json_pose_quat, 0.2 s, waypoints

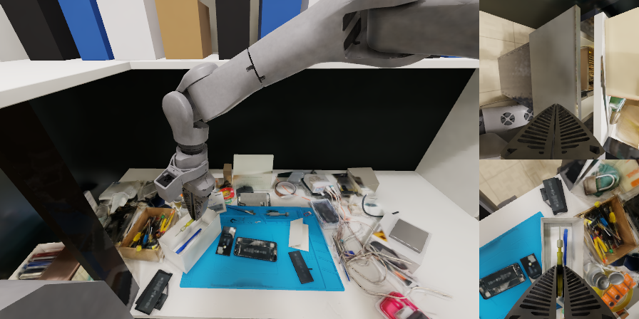R 163 163 381, 7 10 -99, 54 83 12, 10. L -129 440 195, 71 -3 -71, 71 -3 71, 0. Base. Camera -231 26 831, 84 1 -54, 1 -100 -1
{"right": {"position": [0.163, 0.163, 0.381], "rotation": [0.018, 0.285, 0.957, 0.057], "gripper": 0.010}, "left": {"position": [-0.129, 0.440, 0.195], "rotation": [0.277, 0.667, 0.639, 0.264], "gripper": 0.000}, "base": [0.000, 0.000, 0.000]}

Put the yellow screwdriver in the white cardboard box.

{"right": {"position": [0.167, 0.168, 0.364], "rotation": [0.020, 0.284, 0.957, 0.059], "gripper": 0.003}}
